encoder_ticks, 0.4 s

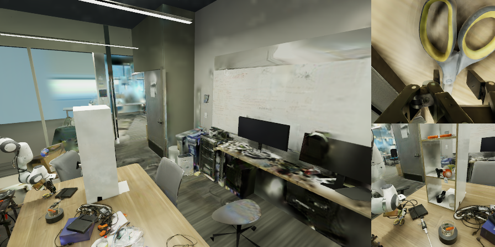R joints 27 51 0 -125 -17 190 8, 477 283 20, 20 13 -97, -58 82 -1, 38. Camera 850 -1805 1152, 50 83 -24, 86 -51 0
2353,2626,2049,631,1854,4209,2144,38

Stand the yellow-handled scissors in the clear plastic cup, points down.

2364,2660,2040,658,1864,4233,2151,0
